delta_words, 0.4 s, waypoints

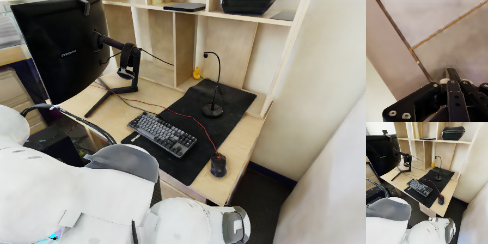R 159 757 471, 22 24 95, -77 -56 32, 0. Camera 631, 0 63 77, 100 -1 0

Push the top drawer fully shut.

R left 7 down 12 away 10 tipaway 1 ccw 1 tipleft 1 open 1
